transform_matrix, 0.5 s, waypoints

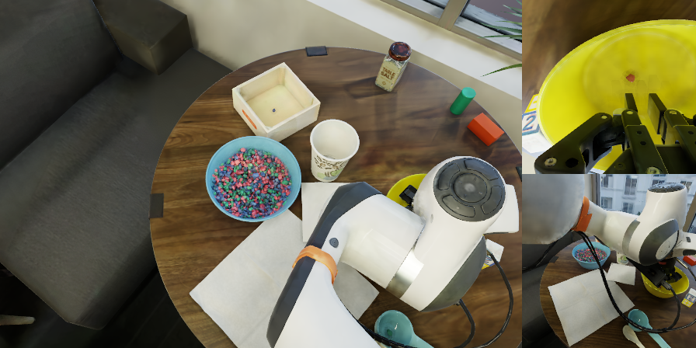R 754 -124 45, 36 -6 -93, 15 99 0, 18. Camera 353 -57 742, 35 29 -89, 65 -76 1
matrix: -0.923 0.149 0.355 0.754 0.138 0.989 -0.056 -0.124 -0.360 -0.003 -0.933 0.045; gripper: 0.018

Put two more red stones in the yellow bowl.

matrix: -0.855 0.165 0.492 0.674 0.145 0.986 -0.079 0.025 -0.498 0.003 -0.867 0.135; gripper: 0.019
